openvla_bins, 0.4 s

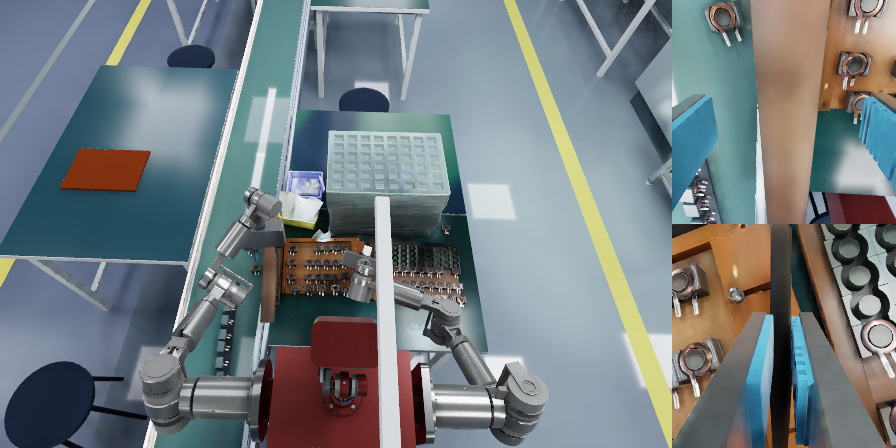R 98 129 1400, 6 0 100, 95 32 -5, 8. L -236 112 1315, 0 64 77, 100 -5 5, 67. Camera 1342, 1 -53 -85

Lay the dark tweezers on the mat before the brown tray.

132 122 112 128 128 128 0 128 128 128 128 128 128 225
